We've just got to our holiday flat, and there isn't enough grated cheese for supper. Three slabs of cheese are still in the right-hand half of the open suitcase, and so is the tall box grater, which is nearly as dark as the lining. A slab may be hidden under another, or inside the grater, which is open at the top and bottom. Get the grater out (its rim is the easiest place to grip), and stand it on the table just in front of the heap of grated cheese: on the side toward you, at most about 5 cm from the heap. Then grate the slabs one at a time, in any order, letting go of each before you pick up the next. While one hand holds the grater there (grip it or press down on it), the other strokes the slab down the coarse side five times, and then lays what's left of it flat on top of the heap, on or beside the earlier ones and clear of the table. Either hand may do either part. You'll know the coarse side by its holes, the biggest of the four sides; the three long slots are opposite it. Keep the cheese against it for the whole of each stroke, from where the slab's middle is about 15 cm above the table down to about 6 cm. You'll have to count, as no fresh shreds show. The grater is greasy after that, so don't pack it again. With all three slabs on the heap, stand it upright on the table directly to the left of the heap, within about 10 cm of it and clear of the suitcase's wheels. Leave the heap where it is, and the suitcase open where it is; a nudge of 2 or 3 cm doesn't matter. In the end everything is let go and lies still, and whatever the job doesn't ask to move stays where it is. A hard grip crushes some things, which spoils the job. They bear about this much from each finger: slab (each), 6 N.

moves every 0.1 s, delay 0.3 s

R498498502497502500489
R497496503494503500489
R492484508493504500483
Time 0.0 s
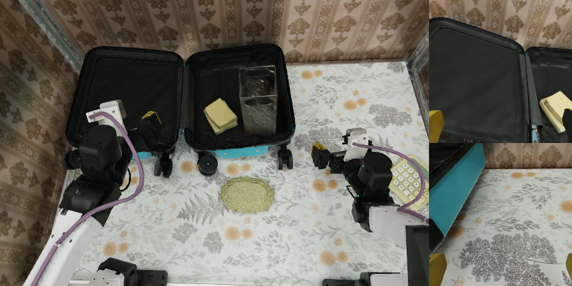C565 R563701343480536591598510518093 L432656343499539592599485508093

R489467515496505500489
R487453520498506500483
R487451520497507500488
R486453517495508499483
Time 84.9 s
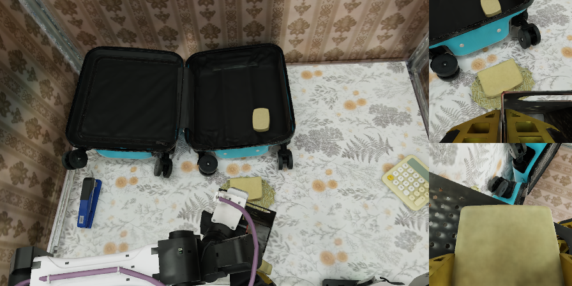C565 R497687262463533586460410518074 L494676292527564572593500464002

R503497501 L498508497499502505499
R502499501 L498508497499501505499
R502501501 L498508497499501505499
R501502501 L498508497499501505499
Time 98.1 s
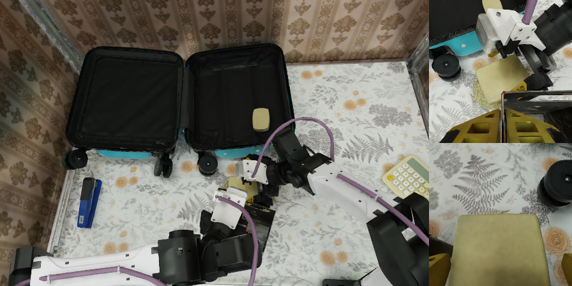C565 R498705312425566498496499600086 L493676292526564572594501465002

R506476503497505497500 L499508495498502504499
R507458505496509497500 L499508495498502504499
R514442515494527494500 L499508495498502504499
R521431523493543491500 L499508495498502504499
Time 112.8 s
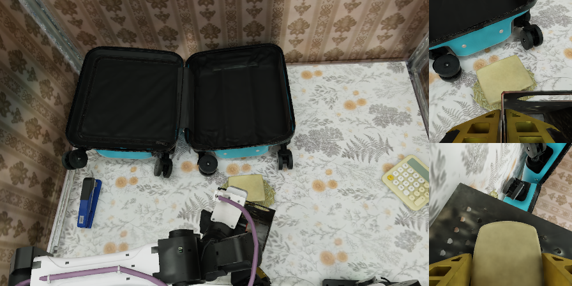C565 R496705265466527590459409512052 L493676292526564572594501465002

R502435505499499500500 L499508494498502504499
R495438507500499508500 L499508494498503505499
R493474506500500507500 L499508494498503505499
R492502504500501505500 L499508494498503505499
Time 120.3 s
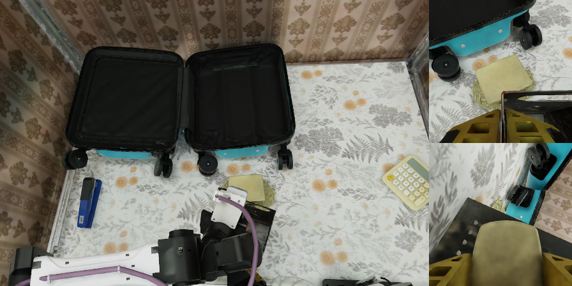C565 R494706263466531588459410516052 L494676292526564572594500465002

R504509501499500496500 L499508495499502505499
R504507501 L499508494498502505499
R503504501 L499508495498502505499
R503502501 L499508495498502505499
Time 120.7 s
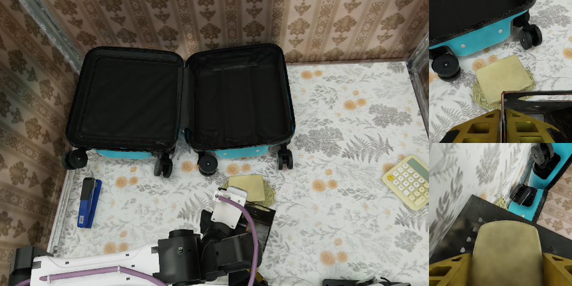C565 R495707263467532588457411516052 L494676292526564572594500465002

R502501501 L499508494499502505499
R502501501 L499508494498502505499
R501501501 L499508495498502505499
R501501501 L498508495499502505499
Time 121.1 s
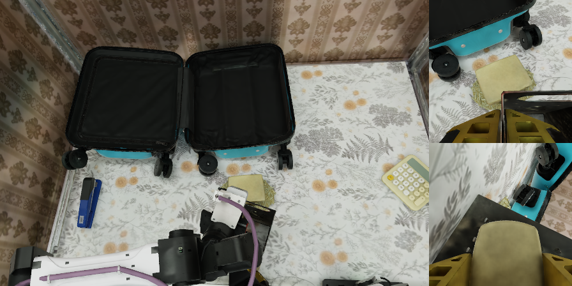C565 R495709263467534588456412517052 L494676292526564572594500465002

L499508495499502505499
L499508495498502505499
L499508495498502505499
R505495499499500498500 L499503497499501502499
R508490496498499497500 L500498500500500500499
R513483490495499497500 L500498500
R514476483491498499500 L500498499
R518471476485497501500 L500498499
R523471473481497501500 L500498499
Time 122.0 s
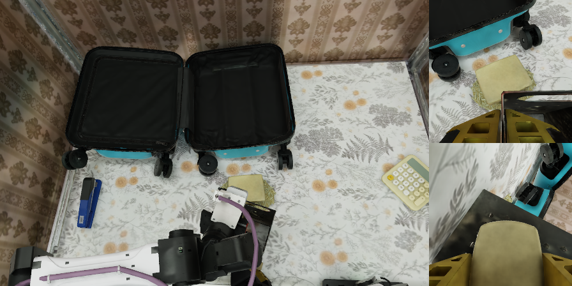C565 R497709263469535588452414517052 L494676292526564572594500465002

R536473474475498499500 L500498500
R547476476470498496500 L500498499
R553477488465498496500 L500498499
R556479498463498495500 L500498499
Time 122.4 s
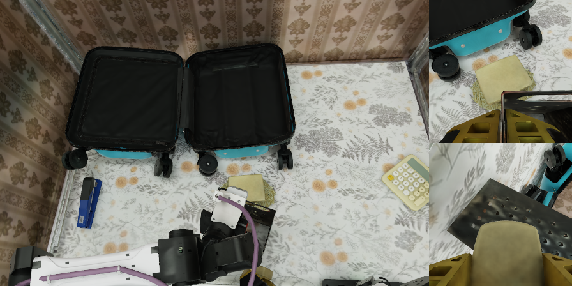C565 R503703256465546581450417526052 L494676292526564572594500465002

R549484516466500497500 L500498499
R540488528469501497500
R529491532475502499500 L500498500
R518491528478499502500 L500498499
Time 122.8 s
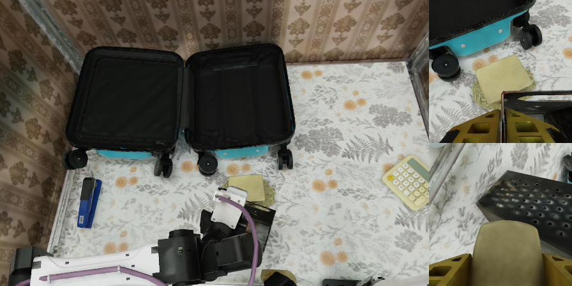C565 R516693253461570560454429553052 L494676292526564572594500465002

R509491522482496505500 L500498499
R501488521484495508500 L500498499
R493482521486493513500
R486476524488493517500 L500498499
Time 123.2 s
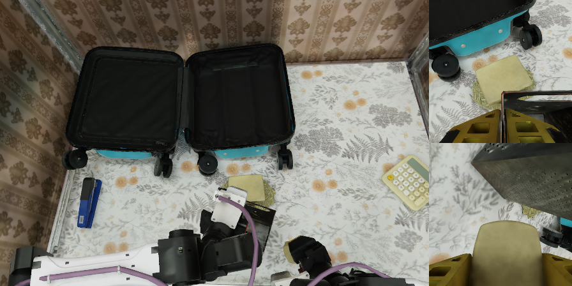C565 R529690268470583547466444576052 L494676292526564572594500465002

R478469530490493521500
R473466536492492523500
R467468544491492526500 L500498499
R463467550490493528500 L500498499
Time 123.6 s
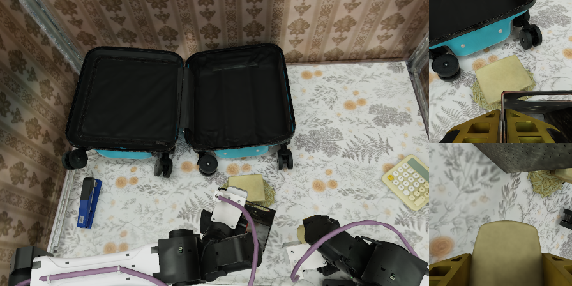C565 R537691277474590535477459588052 L494676292526564572594500465002

R448469555488492531500 L500498499
R436471558487491532500 L500498499
R426476552488491532500
R423479545489491531500
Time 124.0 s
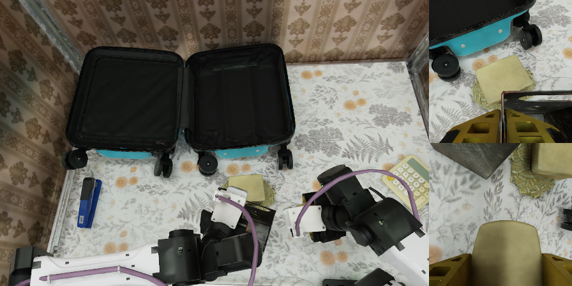C565 R535690290465592519488476596052 L494676292526564572594500465002

R425483533492492528500
R427486524493493526500
R435491514496493523500 L500498499
R444495510497494520500 L500498499
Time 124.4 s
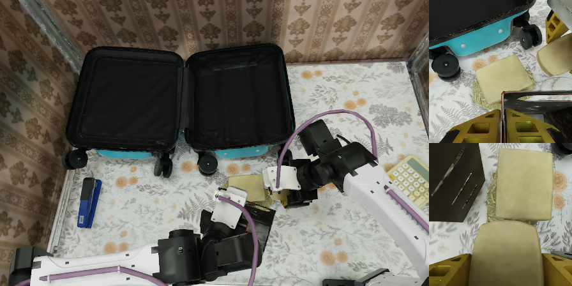C565 R519691306448586499488494599052 L494676292526564572594500465002

R458498508499495517500 L500498500
R468499506500496514500 L500498499
R475492506502496513500 L500498499
R480487504503497513500
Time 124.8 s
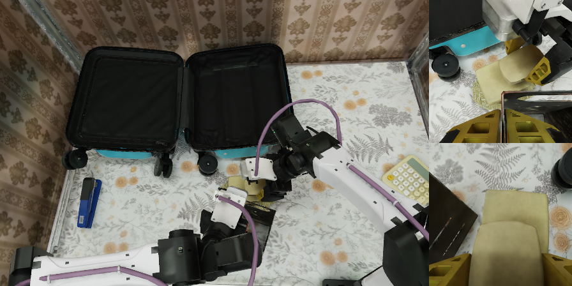C565 R506697309440579489485503599052 L494676292526564572594500465002

R482486502502497512500
R484486500502497511500
R485486499501496510500 L500498499
R485486499501496510500 L500498499
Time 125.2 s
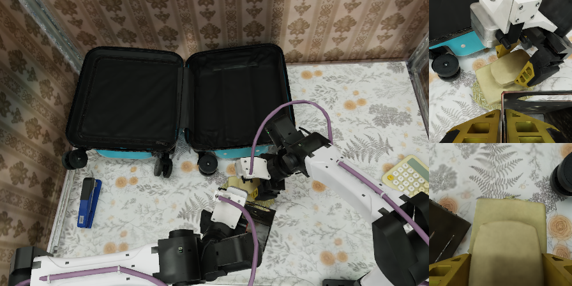C565 R502700311438578488485503599052 L494676292526564572594500465002

R487487498501496509500 L500498499
R489489499501497507500 L500498499
R493492500501498505500
R496494501501499503500
